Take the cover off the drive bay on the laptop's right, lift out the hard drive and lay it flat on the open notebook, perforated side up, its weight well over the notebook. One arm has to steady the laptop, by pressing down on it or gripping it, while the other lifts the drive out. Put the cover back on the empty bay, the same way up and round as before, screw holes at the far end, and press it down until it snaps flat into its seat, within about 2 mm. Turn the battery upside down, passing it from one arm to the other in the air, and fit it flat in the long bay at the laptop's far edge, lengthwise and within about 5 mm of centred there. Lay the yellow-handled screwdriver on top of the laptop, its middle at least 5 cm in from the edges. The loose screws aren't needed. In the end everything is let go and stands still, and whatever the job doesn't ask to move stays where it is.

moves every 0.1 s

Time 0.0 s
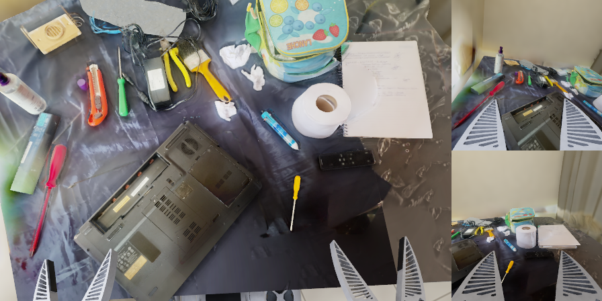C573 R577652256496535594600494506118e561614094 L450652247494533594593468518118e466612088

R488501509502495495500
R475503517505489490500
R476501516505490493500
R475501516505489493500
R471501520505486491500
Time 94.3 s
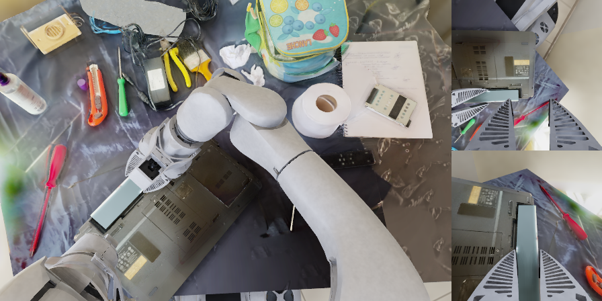C573 R462682294450585483425468559043e549602236 L449640247476597511440494420070e446499191

hold
Re512498504
Re513498505
R499500499500500500514
R499500499500500500508
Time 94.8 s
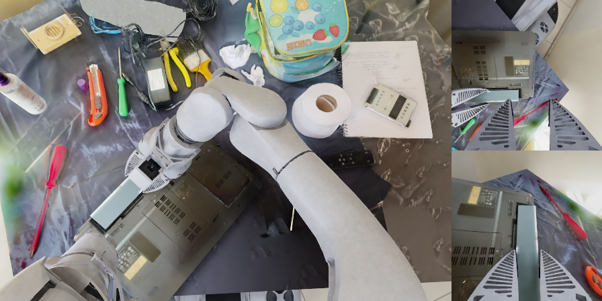C573 R461682294450585483426468559044e548602236 L449640247476597511440494420070e446499191

R500500499500500500506e510498504
R502501498e509498503
R502501499e505499502
R502501499
R502501498
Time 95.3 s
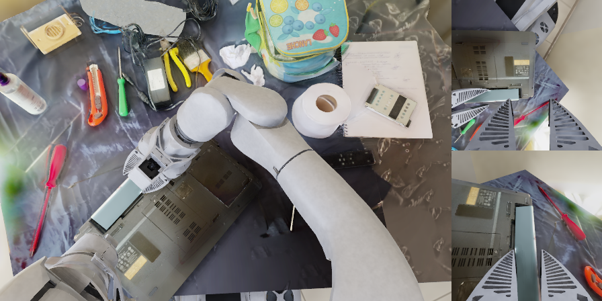C573 R461682294449584483426468559048e550601237 L449640247476597511440494420070e446499191

R502501498
R504496500
R506490501
R508486503e522490508
R509484506e519492506
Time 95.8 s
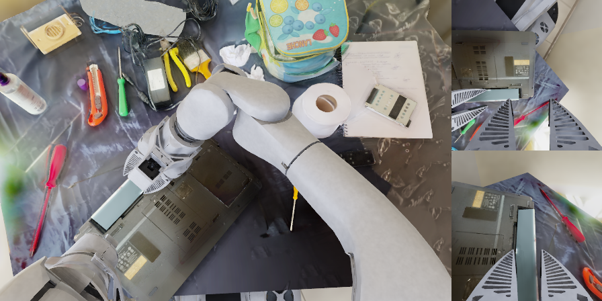C573 R462678293450585482425468558048e555597239 L449640247476597511440494420070e446499191

R505490505
R504497503
R500497503
R500498503
R500498503
R500498503
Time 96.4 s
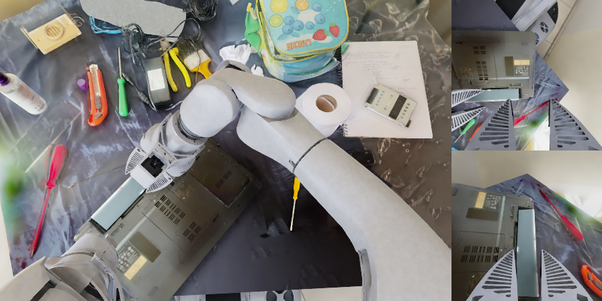C573 R464677293450585482425468558048e557597240 L449640247476597511440494420070e446499191

R500498503
hold
hold
hold
hold
R493501496500500500460
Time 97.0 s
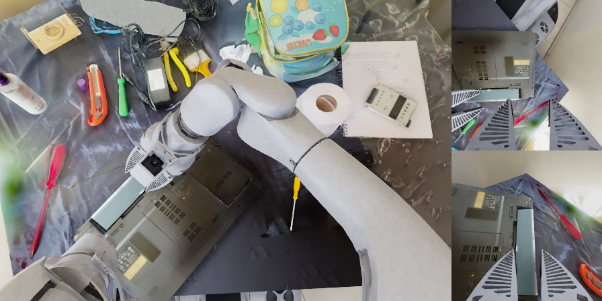C573 R464676294450585483425468559048e557596240 L449640247476597511440494420070e446499191

R486501492500500500460
R484502490500500500476
R487503491
R491504493500499500505
R494504494500499500505
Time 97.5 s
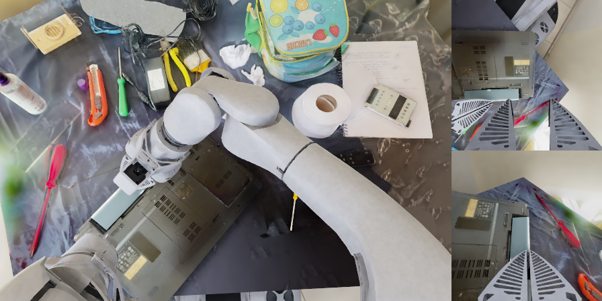C573 R457676291449584483426467559001e556596240 L449640247476597511440494420070e446499191

R495505494500499500505e500498500
R495506494500499499505
R494502496500500500505
R496503497500500500505
R501507498500500500505
